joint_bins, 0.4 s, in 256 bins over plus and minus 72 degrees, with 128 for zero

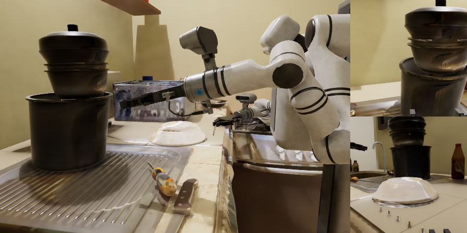R joints -13 106 -55 -57 -68 -101 70, 272 -271 10, 66 74 -11, 75 -67 0, 16. L joints -1 -108 43 121 107 75 -152, 430 327 182, 94 -25 -25, -25 -97 1, 62. Camera 213 907 262, 20 -96 -18, -98 -20 -1

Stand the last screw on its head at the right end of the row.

120 122 131 109 129 128 144 229 128 128 128 128 128 128 128 255
